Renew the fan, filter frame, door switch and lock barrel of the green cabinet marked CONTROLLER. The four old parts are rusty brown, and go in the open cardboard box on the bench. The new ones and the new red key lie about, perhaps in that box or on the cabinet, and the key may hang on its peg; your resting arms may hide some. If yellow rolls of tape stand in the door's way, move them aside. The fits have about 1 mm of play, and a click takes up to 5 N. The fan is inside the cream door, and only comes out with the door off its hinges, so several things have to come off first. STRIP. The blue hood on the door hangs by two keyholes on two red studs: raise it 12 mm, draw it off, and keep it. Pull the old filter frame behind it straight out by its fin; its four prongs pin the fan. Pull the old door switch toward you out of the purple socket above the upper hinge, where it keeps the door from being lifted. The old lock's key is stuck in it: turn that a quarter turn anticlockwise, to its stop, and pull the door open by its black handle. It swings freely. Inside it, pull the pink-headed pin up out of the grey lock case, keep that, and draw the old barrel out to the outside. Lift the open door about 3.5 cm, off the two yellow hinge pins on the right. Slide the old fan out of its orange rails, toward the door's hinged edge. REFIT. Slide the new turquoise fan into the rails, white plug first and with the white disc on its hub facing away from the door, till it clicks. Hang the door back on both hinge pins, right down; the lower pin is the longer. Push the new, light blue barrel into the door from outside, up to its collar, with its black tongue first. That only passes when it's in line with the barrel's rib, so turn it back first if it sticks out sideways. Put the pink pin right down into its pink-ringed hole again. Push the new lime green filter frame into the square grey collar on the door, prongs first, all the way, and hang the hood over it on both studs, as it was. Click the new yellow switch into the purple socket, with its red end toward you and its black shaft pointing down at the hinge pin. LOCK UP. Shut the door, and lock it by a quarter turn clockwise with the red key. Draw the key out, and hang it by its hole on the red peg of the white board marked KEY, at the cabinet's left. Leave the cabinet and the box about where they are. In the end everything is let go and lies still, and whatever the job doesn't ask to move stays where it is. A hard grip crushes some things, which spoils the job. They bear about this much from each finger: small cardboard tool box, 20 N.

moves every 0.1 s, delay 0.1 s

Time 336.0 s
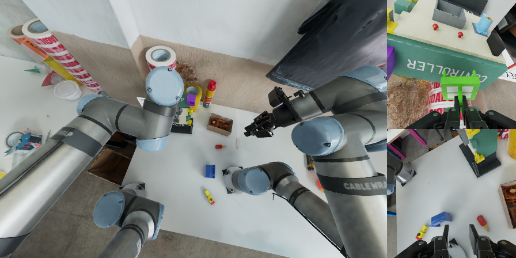C567 R561612292446584488540537584032 L471608338481577561404499472007

L500484500
L500488500
L500491500
L500494500
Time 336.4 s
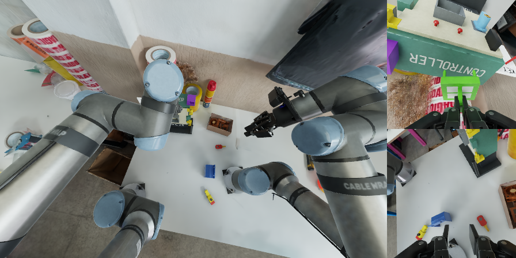C567 R561612292446584488540537584032 L471606338481577561404499472007

L500496500
L500498500
L500499500
hold
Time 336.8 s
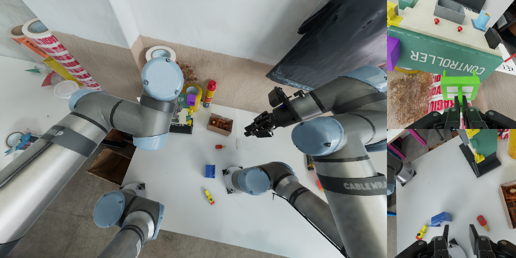C567 R561612292446584488540537584032 L471604338481577562404499472007

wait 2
L501501499500500499493
L504501496502498497493
L509502490505496493493
L514502483508493489493
L519503475511490485493
L523503467513487480493
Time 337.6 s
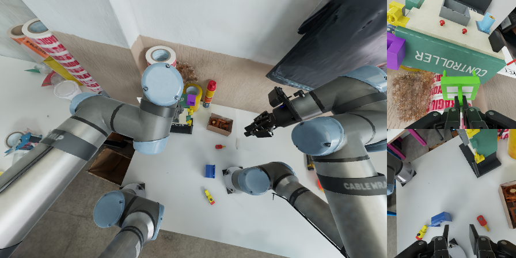C567 R561612292446584488540537584032 L474604334484574565406509467007

L525503461515485476493
L526504455516484471493
L526504451516483468493
L525505447516483465493
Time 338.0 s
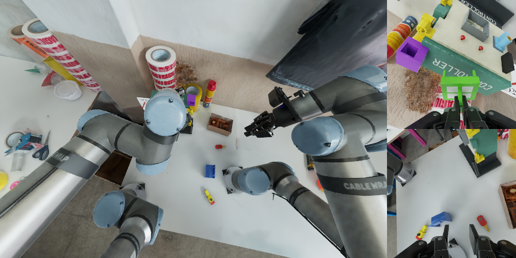C567 R561612292446584488540537584032 L480605326490568572414531459007

L523506445515483463493
L520506444514484462493
L517507445513486462493
L513507448511487464493
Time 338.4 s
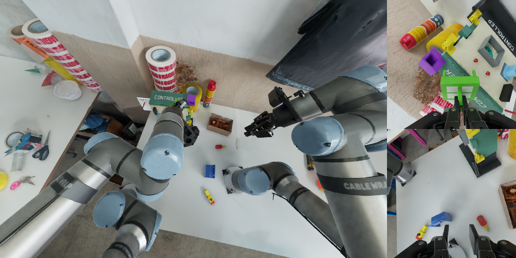C567 R561612292446584488540537584032 L486606313499560580434560454007

L510507452509489466493
L508507458507491470493
L505506466505493475493
L503505475504495482493
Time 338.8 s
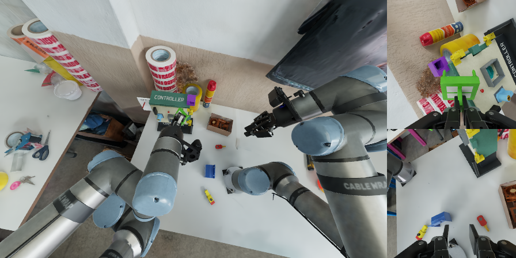C567 R561612292446584488540537584032 L489608301507552585459580455007

L502503484502497488493
L501502491501498493493
L501501495501499496493
L500501497
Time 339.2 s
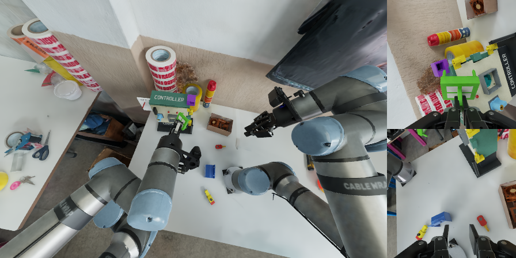C567 R561612292446584488540537584032 L489608299510550586467583456007

hold
hold
hold
L500501501
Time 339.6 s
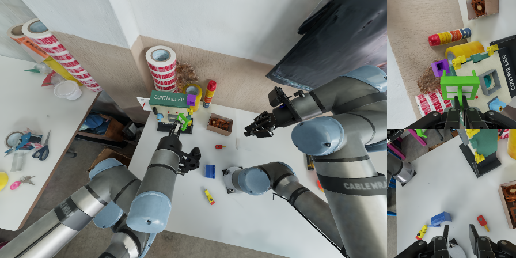C567 R561612292446584488540537584032 L489608298510549587468584456007

L500503502499499498493
L500506503498497495493
L500511505497494490493
L499515506496491486493
L498520507495488482493
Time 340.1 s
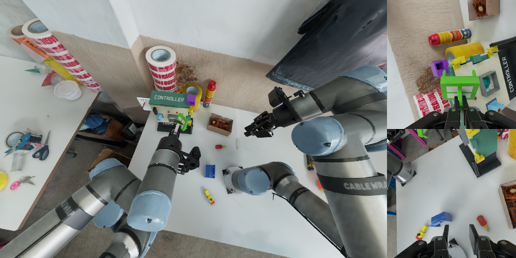C567 R561612292446584488540537584032 L489610299510550586473585454007

L497524509494485478493
L496527510493483474493
L495530510492480471493
L495533511492478468493
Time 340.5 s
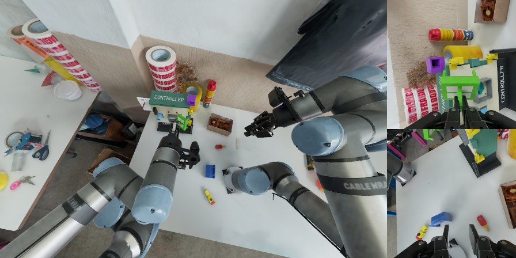C567 R561612292446584488540537584032 L488616301509552585496586448007

L494535511491476465493
L493537510491475464493
L492538510491474462493
L491539509491473462493
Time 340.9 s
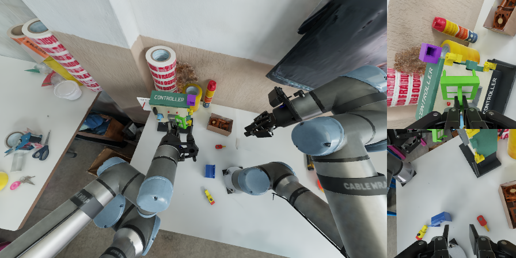C567 R561612292446584488540537584032 L487624303508555583531578446007

L490539508491472461493
L490538507491471461493
L489538506491471462493
L489536506491471463493
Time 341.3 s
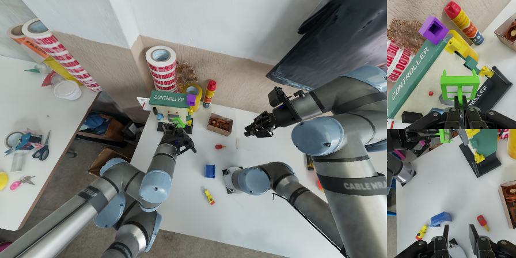C567 R561612292446584488540537584032 L484633305507558581566558452007

L489535505491471464493
L489533504492472465493
L490531503492474467493
L491528502493476470493
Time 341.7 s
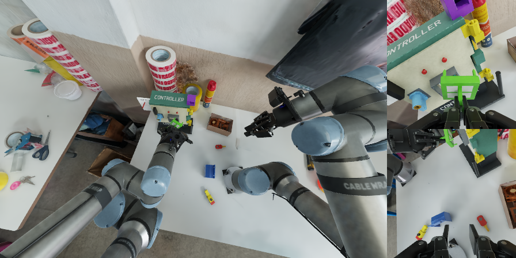C567 R561612292446584488540537584032 L482641306506561579589532468007

L491525501494478473493
L492522500494480477493
L493519500495483480493
L495515500496486484493
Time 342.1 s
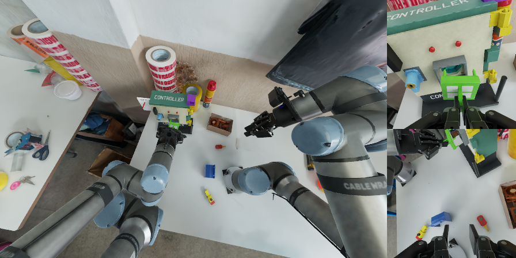C567 R561612292446584488540537584032 L480647306506564577598510484007

L496511500497490488493
L497507501498494493493
L498504501499496496493
L499502501
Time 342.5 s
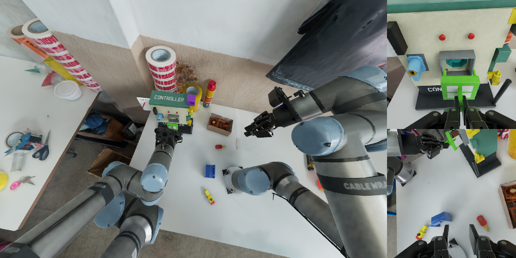C567 R561612292446584488540537584032 L479649305506565576600501492007

hold
hold
hold
hold
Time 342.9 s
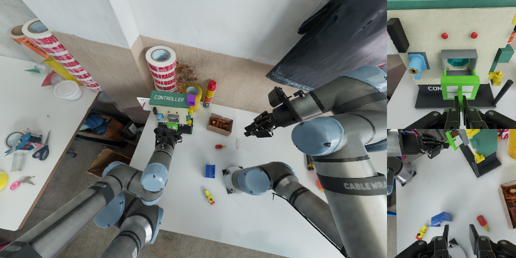C567 R561612292446584488540537584032 L479650306505565576600500493007

hold
L501499504
L501499508
L501499508
L501499510
L501499510
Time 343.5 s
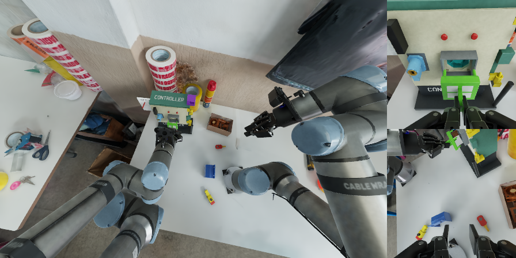C567 R561612292446584488540537584032 L479650307505565576600500493007

L501499511
L501499510501500499493
L501499510
L500499509
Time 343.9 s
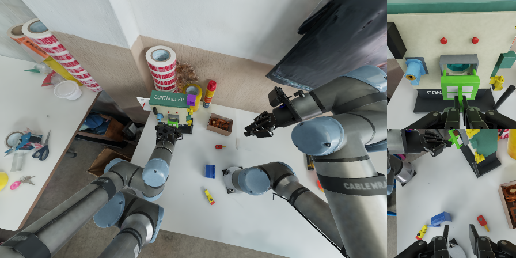C567 R561612292446584488540537584032 L479650309506565576600500493007

L500500509
L500500508
L500500507
L500499507
